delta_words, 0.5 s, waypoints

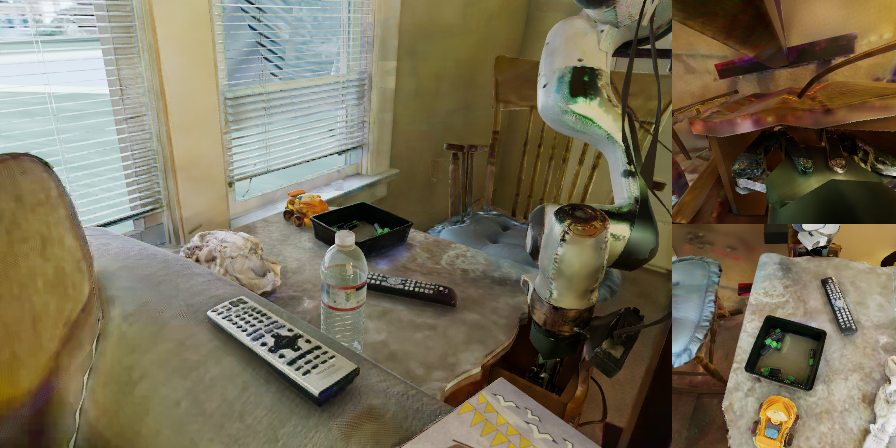R 371 580 621, 9 99 9, -67 12 -73, 50. Camera 449, 1 40 92, 100 -2 0

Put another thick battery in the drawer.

R left 1 down 12 near 5 ccw 1 tipleft 1 open 14
